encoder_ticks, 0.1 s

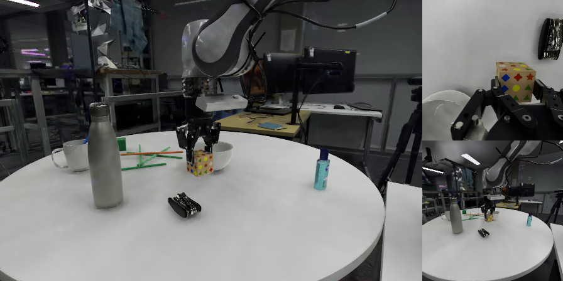R joints 8 24 3 -117 0 141 25, 587 117 96, -1 0 -100, 25 97 0, 54. Camera 186 601 306, 58 -78 -25, -80 -60 1
2138,2318,2086,718,2050,3650,2332,54

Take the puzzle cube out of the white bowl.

2143,2367,2084,717,2045,3706,2339,14
